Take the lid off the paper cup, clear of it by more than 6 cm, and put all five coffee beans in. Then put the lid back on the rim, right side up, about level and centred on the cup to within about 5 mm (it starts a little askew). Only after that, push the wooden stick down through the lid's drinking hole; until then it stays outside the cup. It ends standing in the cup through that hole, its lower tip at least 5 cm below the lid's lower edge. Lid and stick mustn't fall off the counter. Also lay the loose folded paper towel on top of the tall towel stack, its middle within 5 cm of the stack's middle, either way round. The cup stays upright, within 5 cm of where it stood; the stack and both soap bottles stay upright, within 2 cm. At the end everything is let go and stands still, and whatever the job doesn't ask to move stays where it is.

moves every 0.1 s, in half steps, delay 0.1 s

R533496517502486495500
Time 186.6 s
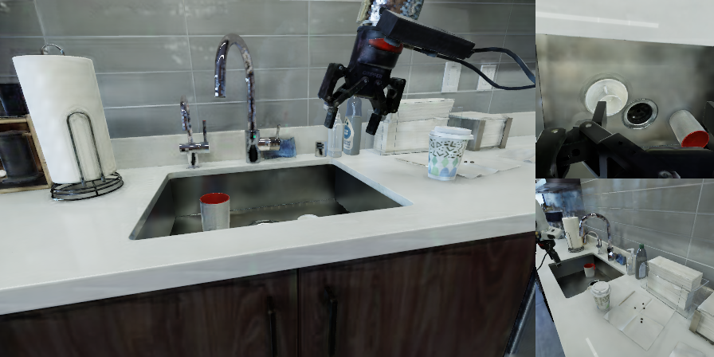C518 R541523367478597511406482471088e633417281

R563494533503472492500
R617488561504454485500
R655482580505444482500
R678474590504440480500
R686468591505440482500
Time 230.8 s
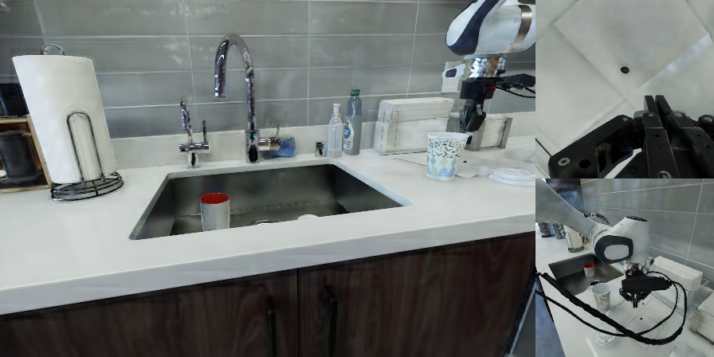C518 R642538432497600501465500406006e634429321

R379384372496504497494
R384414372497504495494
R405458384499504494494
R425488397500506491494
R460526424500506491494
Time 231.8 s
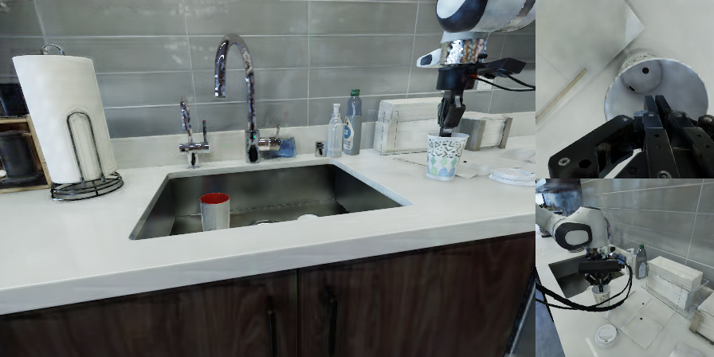C518 R615539409498600500465499406006e634420303

R509504500502504495514
R509492500502504495509
R509484500503504496509
R508482498503504496500
R508482498
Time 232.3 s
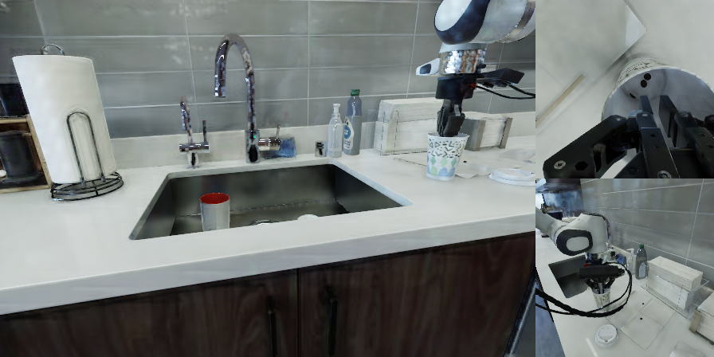C518 R615541409498600501465500406015e633421304

R508482498
R508482498
R507484496
R504486496
R501492493
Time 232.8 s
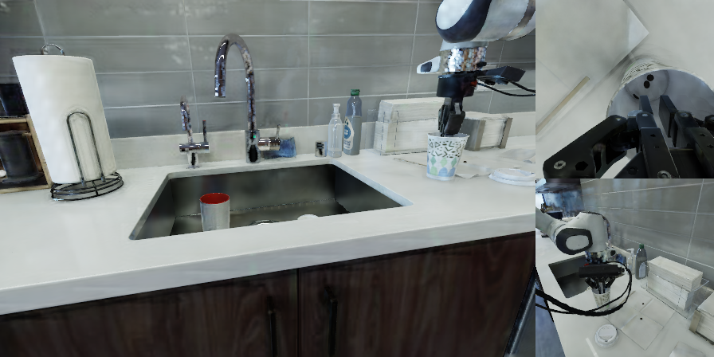C518 R616539410499600502463502407015e633421303

R500498491
R500502491
R501502493
R500502496
hold
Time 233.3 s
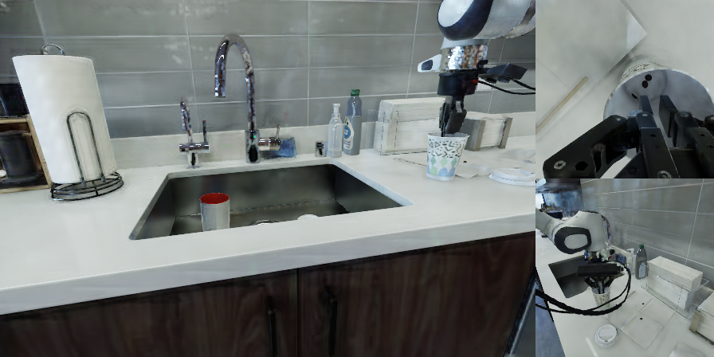C518 R616539409500600502463501407015e634420302

hold
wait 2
R501466502
R501432502
R508408512498496501500
R517398521498492501500
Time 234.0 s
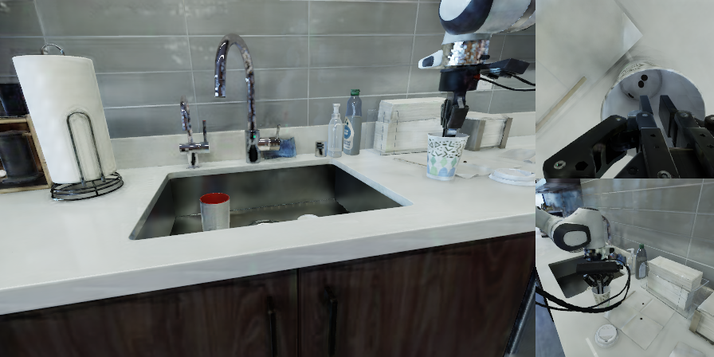C518 R616533408500600501463500407015e634420301

R547420546495478503500
R575446570493466504500
R602496599493458504509
R618536622496454504509
R615588633497450504506
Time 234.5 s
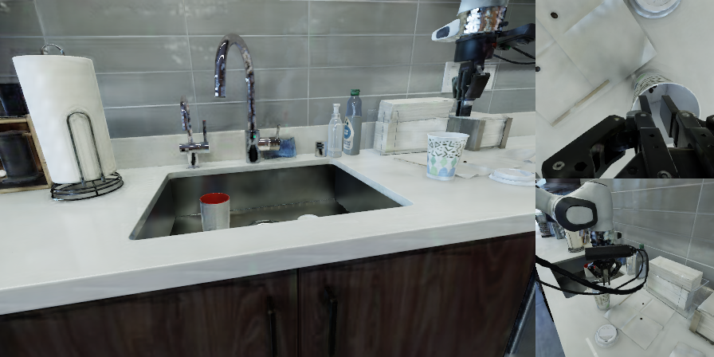C518 R631521416500600499480499402024e636421304

R610624637499450503500
R591638631504452503500
R578640622506454504500
R550622598506464504500
R531604576507472505500
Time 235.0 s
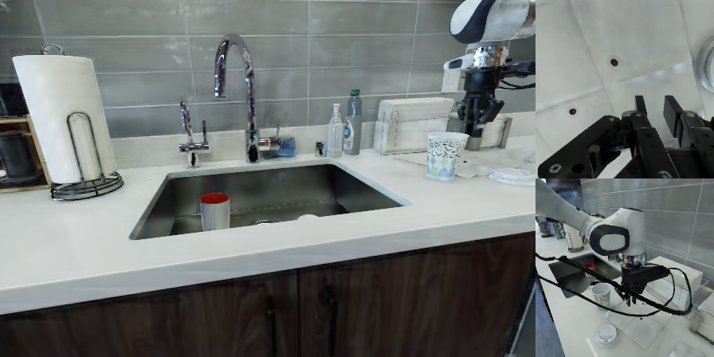C518 R651542432502600498507498400024e635429322

R509568558505482506500
R497538544505488506500
R494518537506494508500
R492512533506496508500
R494512529506496508500
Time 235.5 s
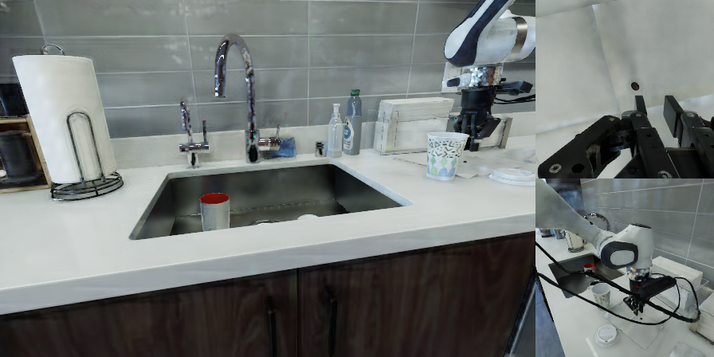C518 R652548436502600499513499401024e635434330

R494516525504496509500
R497516521504496507500
R499514516
R499510512
R498504505
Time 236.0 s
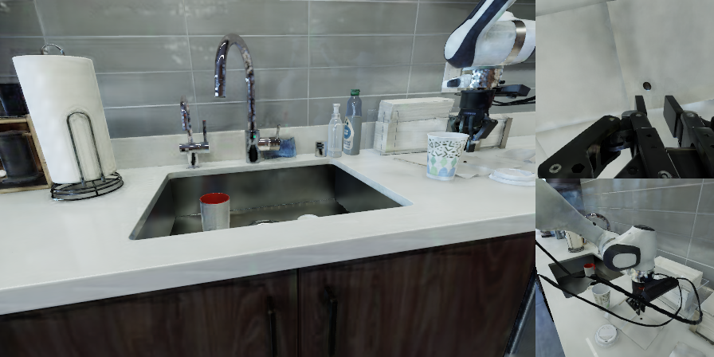C518 R652551439499600501515501401024e635435331

hold
R499496498
R499496498
R500496496
R500498496
R500498496
R500498496
R500498496
R500498496
R500498496
R508514494
R517530494
R515538495
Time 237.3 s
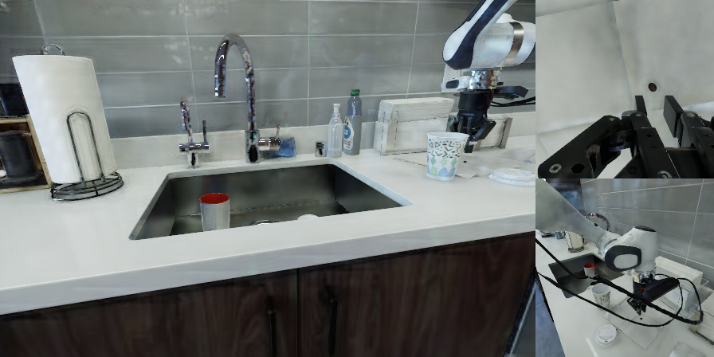C518 R653552439499600501515501401024e636436333

R512542496
R504538500
R501532502
R499526503
R499524503
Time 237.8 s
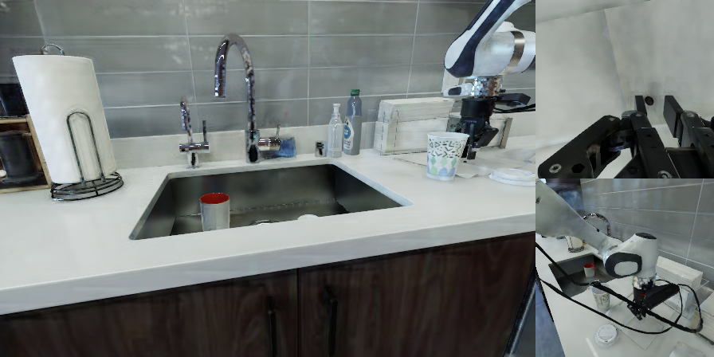C518 R654556439499600500515500401024e636437334

R499522503
R499520503
R499516503502500499476
R501514502502500499476
R500512500502500499479
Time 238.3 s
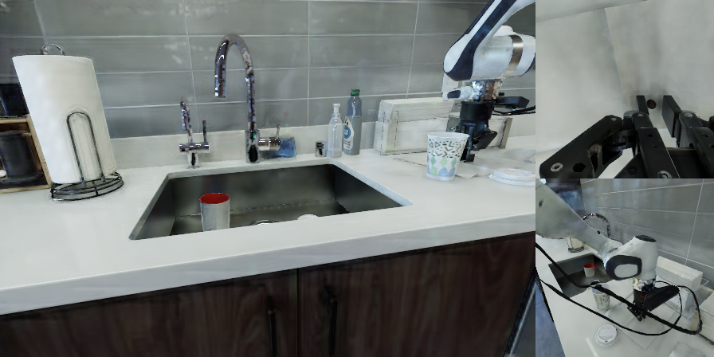C518 R654558439499600500515500401012e636438334

R500512500502500499488
R500512500
R499514498
R499512498
R499512498
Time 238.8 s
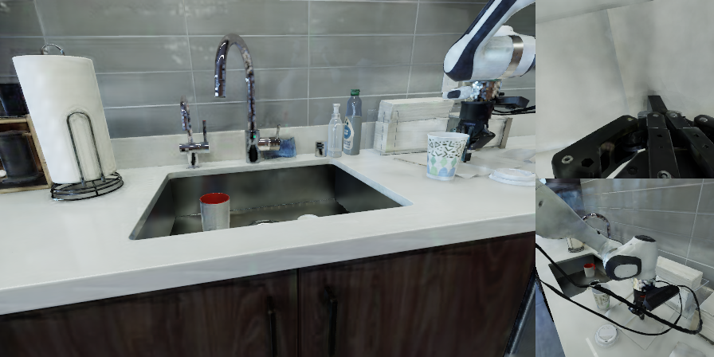C518 R654557440499600501515502401000e636437334

R498512496
R500512496
R500512496
R500512496
R500512496
R500512496
R500512496
R500512496
R500512496
R500512496
R500512496
R500512496
R500512496
R500512496
R500512496
R500512496
R500512496
R496494496
R493476495
R488460495498500501524
R483444493497500499524
R488446493497500499522
R493452490497502499513
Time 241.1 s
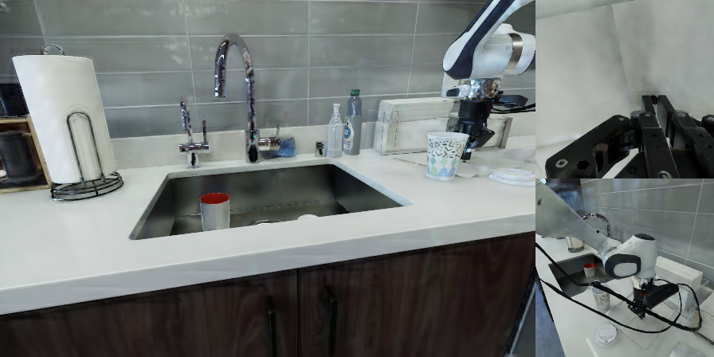C518 R652555440498600502515503401020e636437334

R496462488
R498472487
R500476487495502498500
R500478487495502498500
R499478489
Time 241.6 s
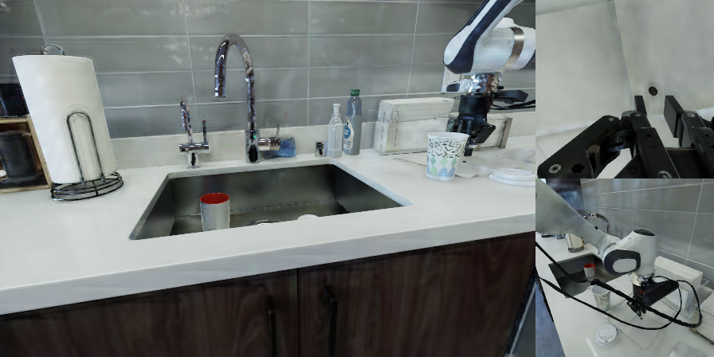C518 R652552439498600502515502401024e636435332

R502482495
R501488497
R502496499
R503502501
R504506503
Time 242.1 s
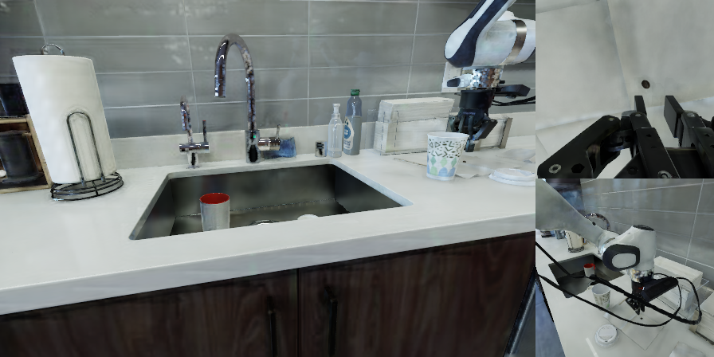C518 R651550438498600501515501401024e636434331

R504506503
R504506503
R501506502
R501506502
R499506503
R501504502
R502504504
R502502504
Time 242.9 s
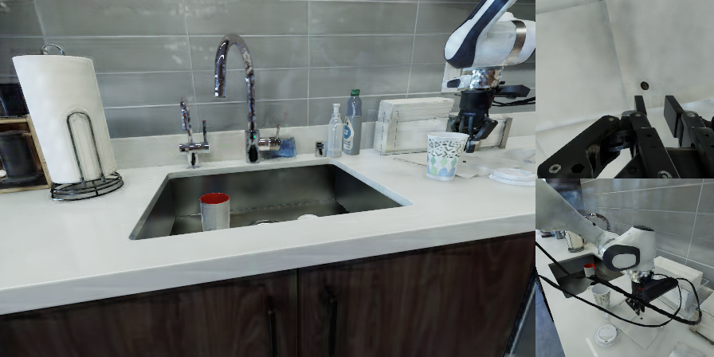C518 R652550438499600500515501401024e636435331

R500500504
R500498504
R500498504
R506514508
R514530511
R512538512
R511540513
R506532513
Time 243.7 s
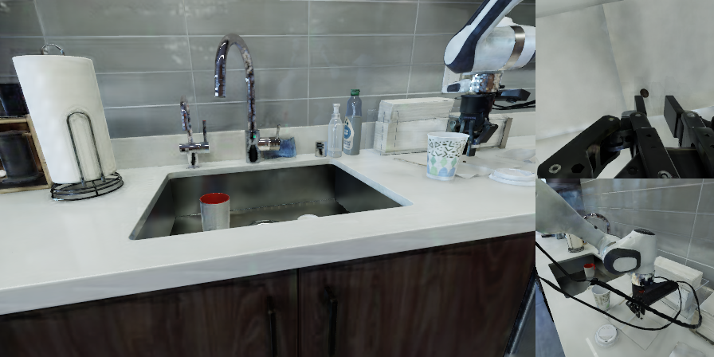C518 R653555438500600499514499401024e636436333

R504524512
R503516510
R501512511
R500510509
R500510509
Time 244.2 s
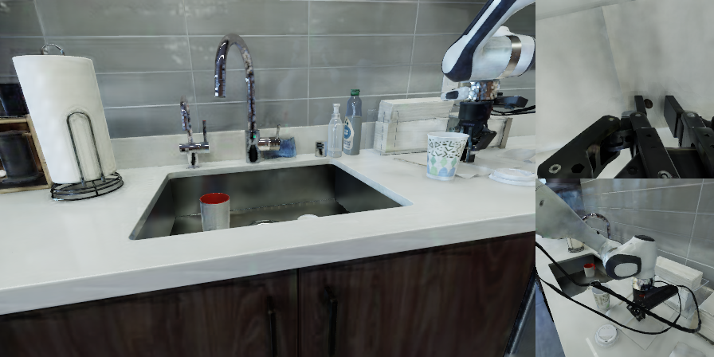C518 R654558438501600499514499401024e635438335

R500508509504498503475
R500506509504498503475
R499506507504498503479
R499506507502498504488
R499506507502498504493
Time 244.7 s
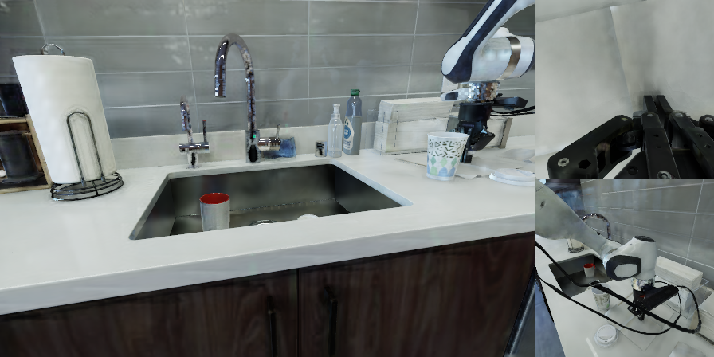C518 R654558439501600500514500401008e635438335

R498506505502498504493
R498504505502500504493
R497504504
R496504502
R496504502
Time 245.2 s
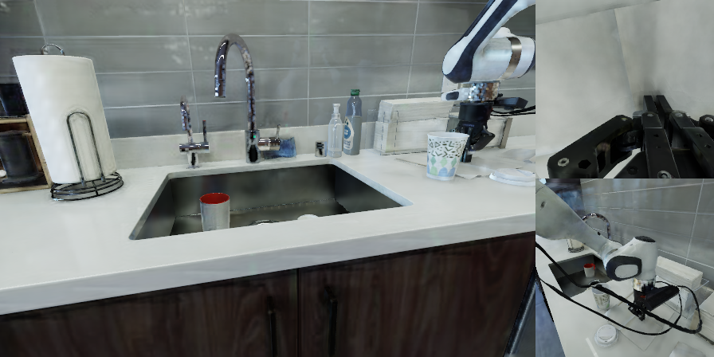C518 R654558440500600501515501401008e636438335

R498504501
R497504499
R497504499
R497504499
R497504499
R497504499
R497504499
R497504499
R497504499
R499504498
R499504498
R499504498
R499504498
R499504498
R496474497
R496444496
R476406478498504501493
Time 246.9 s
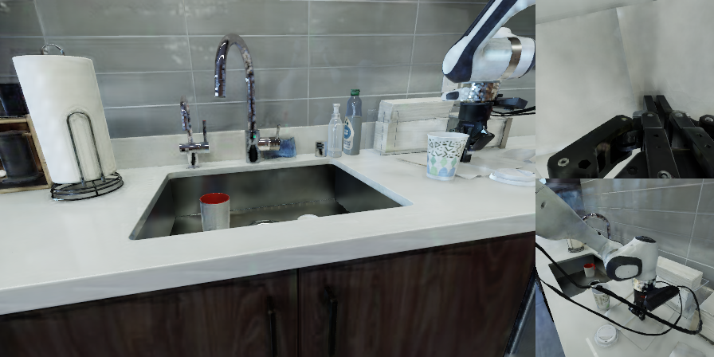C518 R653558440499600501515501401008e636437334

R459372458497508499493
R431344427496512500493
R412328403495514498493
R400334375494516496493
R397348359493518495493
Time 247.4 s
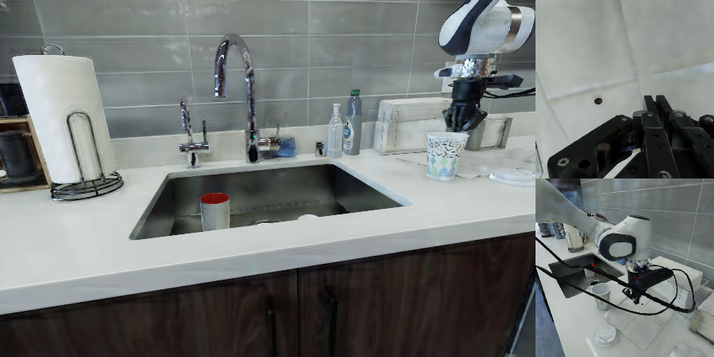C518 R637535434496600500509500400008e634429322

R398384352495518494493
R402416352499518494493
R420460365501518493493
R439492381503518492493
R472530411505514491493
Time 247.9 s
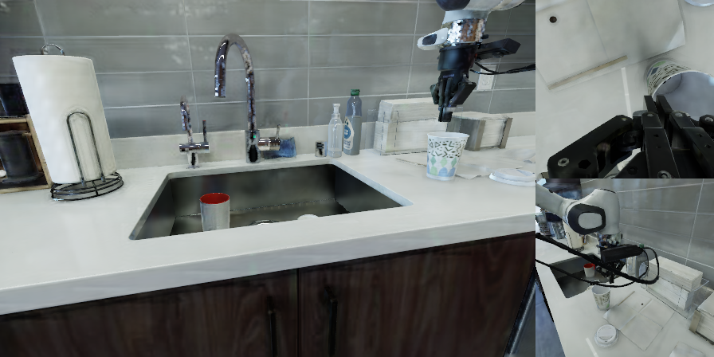C518 R616525416496600499502499400008e634422306

R494558438505510491493
R513566458505508491493
R519562471504506494493
R519542480504504494493
R517526485504504494493
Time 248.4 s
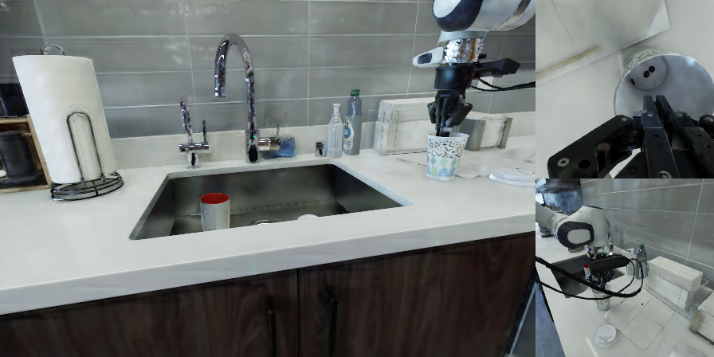C518 R614539410497600500499500400008e633421304

R514506488504504494514
R515492490504504494508
R513486489504504494507
R513484489502504495500
R514484488502504495500
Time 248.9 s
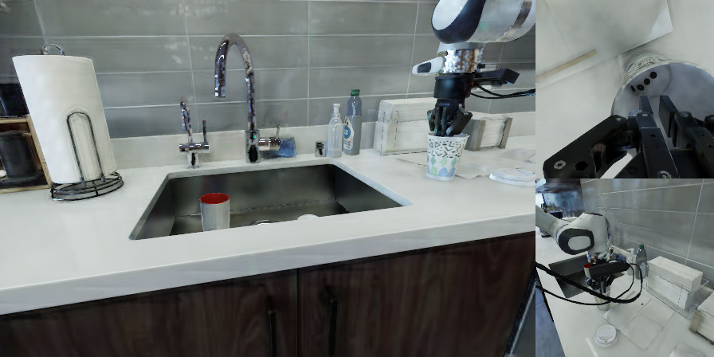C518 R614541410497600500499500400015e633421305

R514484488502504495500
R513484489502502495500
R510486488
R505488488
R504492489
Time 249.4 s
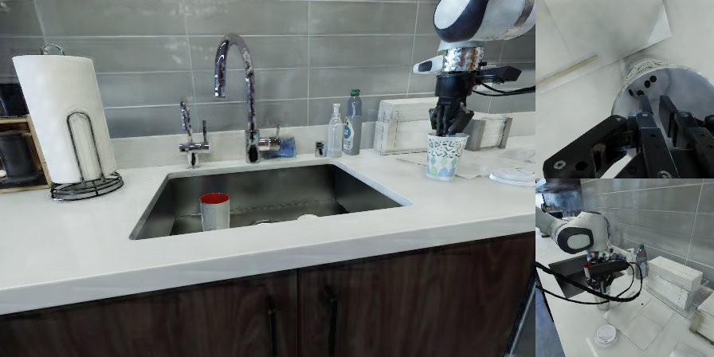C518 R616539409499600501497501400015e633421304

R503496492
R502500495
hold
hold
hold
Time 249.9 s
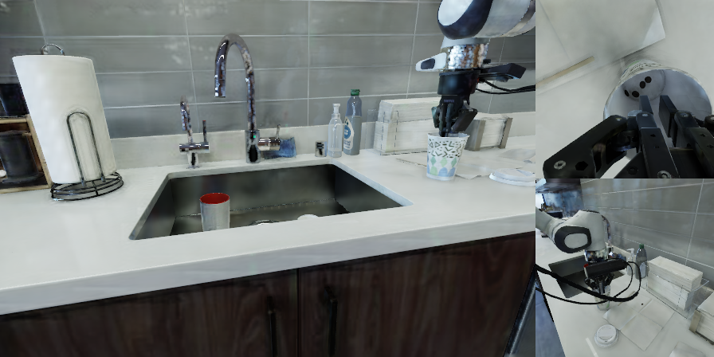C518 R616539408500600501497501400015e634420301

hold
R499468503
R499436503
R503412514500510500500
R506398526501518502500
R518418554497542504500
R530442579495562503500
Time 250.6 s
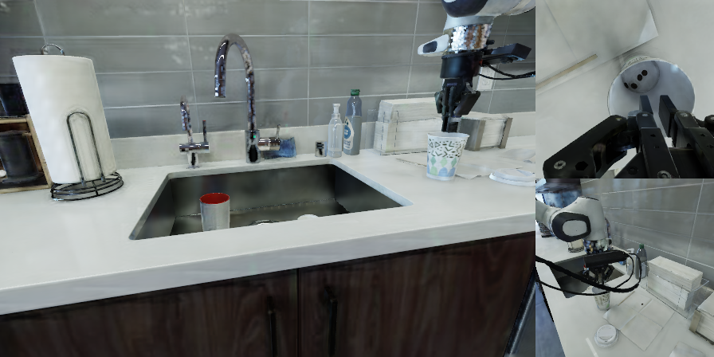C518 R618524411499600501485500401015e634420302

R541482611493582504500
R546516638493594504500
R546560660495600503509
R546592671496604502509
R542612667498606501507
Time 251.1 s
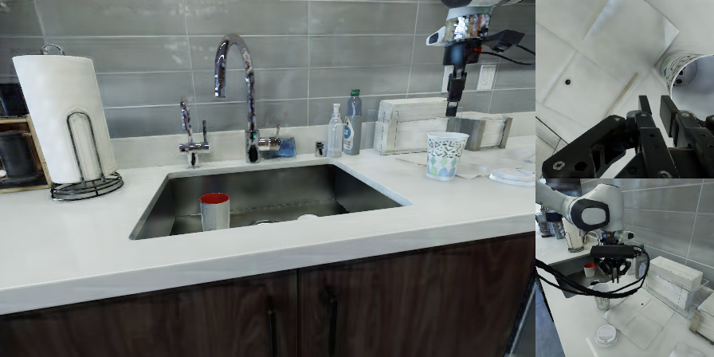C518 R628524428500600500436500423024e633425313

R538618664500606500500
R530612646503596501500
R524604631504588500500
R515594602505566502500
R508586579506548504500
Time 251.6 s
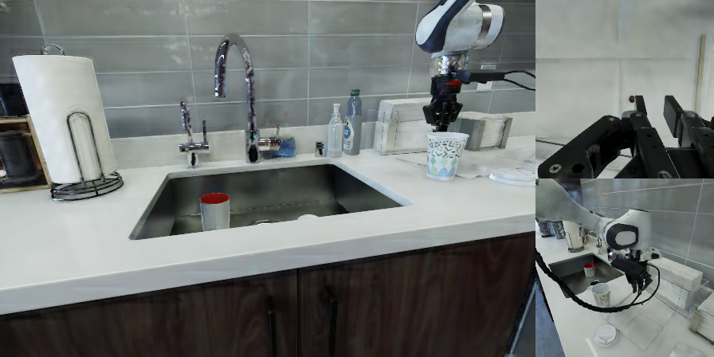C518 R635543449503600499404503473024e629438334

R500562558504528504500
R496538542504516504500
R494522534505510506500
R494514529505506506500
R495514527504504507500
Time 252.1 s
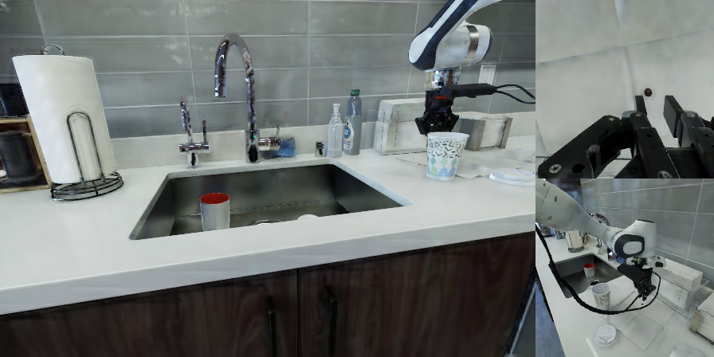C518 R636548453504600499401504484024e628444340

R496516524504502507500
R499516521503502505500
R498514514
R497510508
R496504504
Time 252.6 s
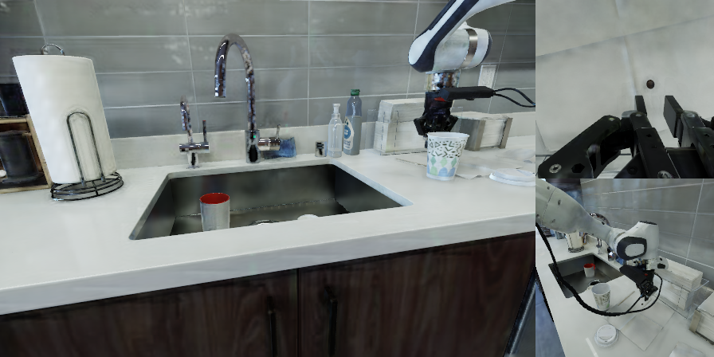C518 R636551456502600500401502487024e628445342

R496498500
R497496499
R501496497
R500496496
R500498496
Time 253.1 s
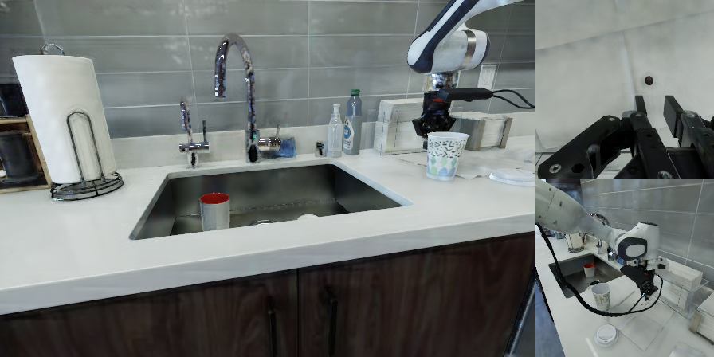C518 R636551456501600501401501486024e628446342

R500498496
R499498494
R500498496
R500498496
R503504483
R503510470
R504518471
R501524475
R500526482
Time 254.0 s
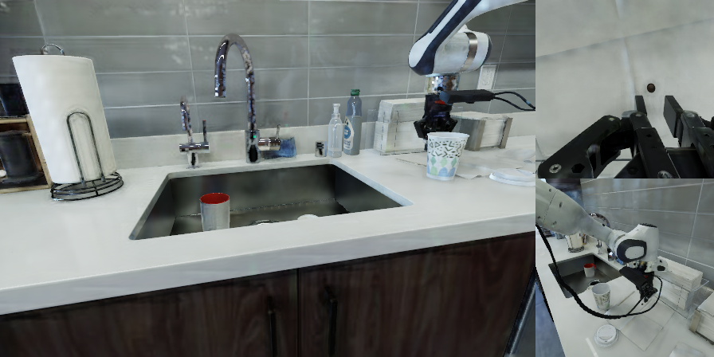C518 R636554454501600500401501486024e628446342

R498528487
R499524489
R501522493
R502520495
R501518497
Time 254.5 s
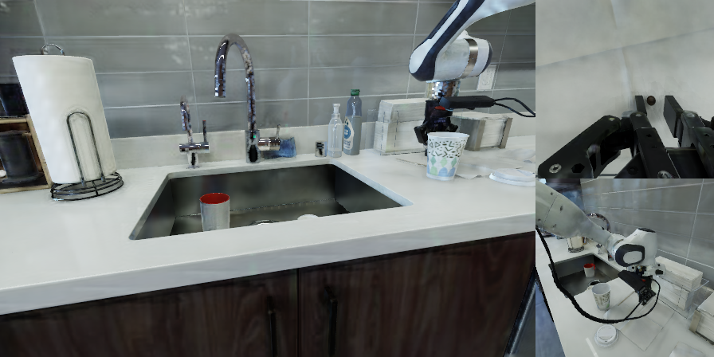C518 R636557453501600500401501485024e628446342

R502518499
R502518499
R503516501502500499476
R503514501502500499476
R503512501502500499479
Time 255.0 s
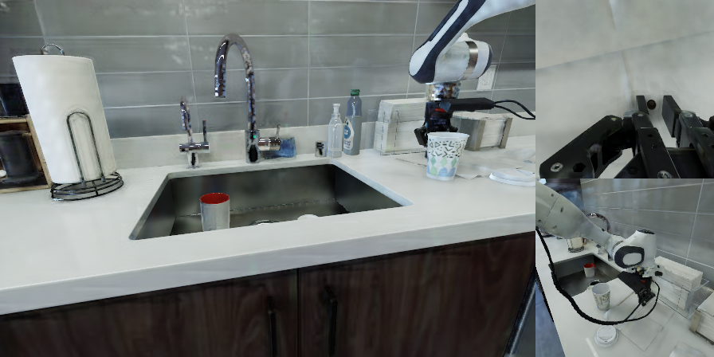C518 R636558453501600500401501485009e628446342

R503510501502500499488
R502510499502500499493
R502510499500500500493
R501508497500500500493
R501508497
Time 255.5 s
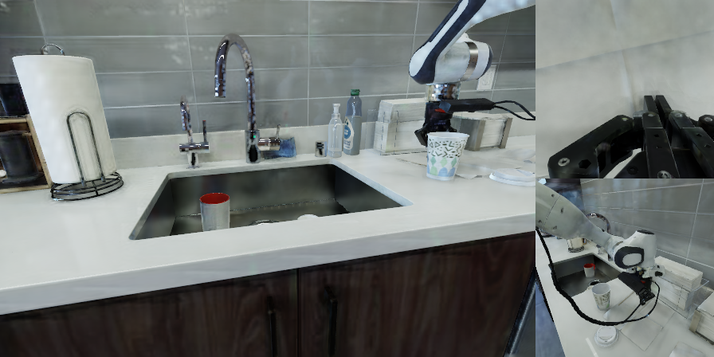C518 R636558453501600501401501485007e628444340

R501508497
R501508497
R501508497
R501508497
R501508497
R501508497
R501508497
R501508497
R501508497
R501508497
R501508497
R501508497
R501508497
R501508497
R501508497
R501508497
R500478496
R499448494
R488410470
R478376446
R462350405496500502493
R452338372494502501493
R445344344493504499493
R444354327493504499493
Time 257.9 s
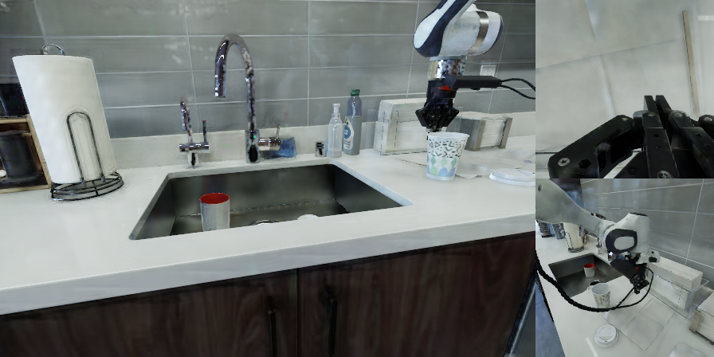C518 R628537444497600502401498484007e629434328

R446390319494504496493
R450420317496504493493
R460464337498504492493
R468496358499504489493
R484534401502504490493
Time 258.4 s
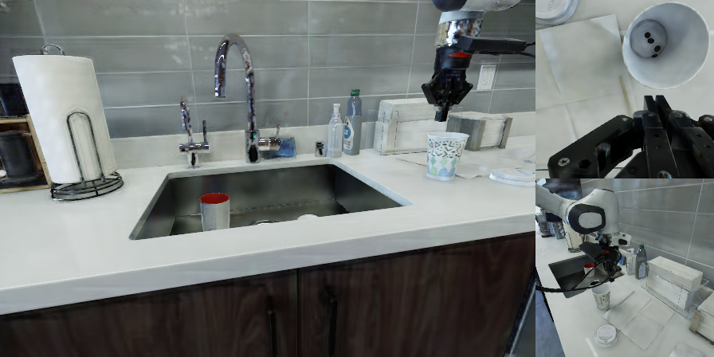C518 R616525415498600499401498483007e633421306

R499560438503506492493
R508568467504506494493
R512564483504506494493
R511542495502504495493
R507526501501504493493
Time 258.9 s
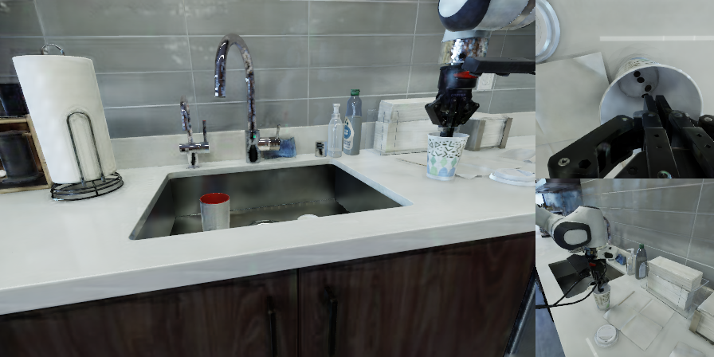C518 R615538408499600500401499483007e634420302

R507508505502504495514
R505496506502504495508
R505490506502504495508
R505488506502504495500
R505488506502504495500
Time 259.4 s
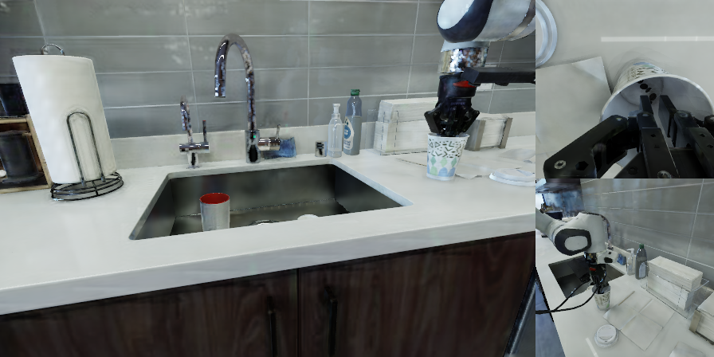C518 R615540408499600500401499483014e633420303

R504488504500504496500
R504488504
R503488505
R504490503
R503492501
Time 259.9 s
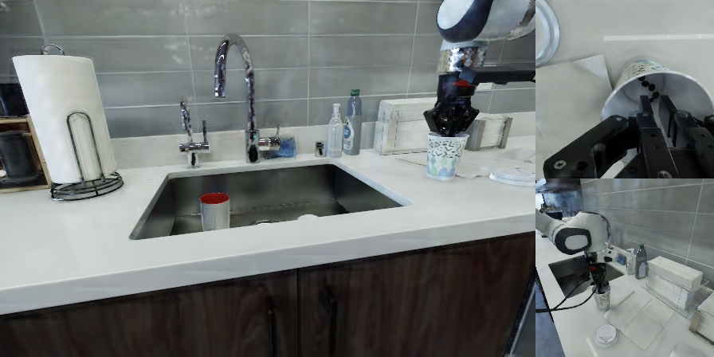C518 R615540409501600501401501485014e633420303

R504494498
R502496495
R502498495
R500500496
hold
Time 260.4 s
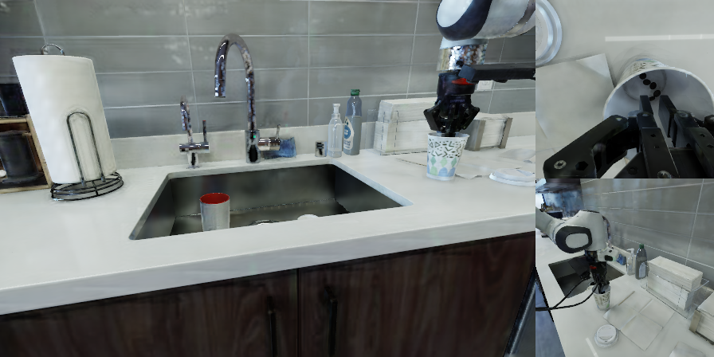C518 R616539409501600500401501485014e633420303

hold
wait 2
R500480500
R500462500
R500440500
R500426500
